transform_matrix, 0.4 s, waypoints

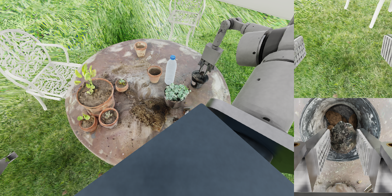R 377 -768 135, 0 0 -100, -100 -7 0, 31. L 602 454 42, 73 2 -68, 2 -100 -1, 81. Base. Head -36 54. Camera 47 -36 817, 45 -35 -82, -59 -81 1
right matrix: 0.073 -0.997 0.002 0.377 -0.997 -0.073 -0.005 -0.768 0.005 -0.002 -1.000 0.135; gripper: 0.031
left matrix: 0.680 0.019 0.733 0.602 0.002 -1.000 0.023 0.454 0.733 -0.014 -0.680 0.042; gripper: 0.081
base: 0.000 0.000 0.000
head: -0.621 0.950

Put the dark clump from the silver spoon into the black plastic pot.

right matrix: 0.075 -0.997 0.001 0.381 -0.997 -0.075 -0.004 -0.772 0.004 0.000 -1.000 0.136; gripper: 0.030
head: -0.619 0.948
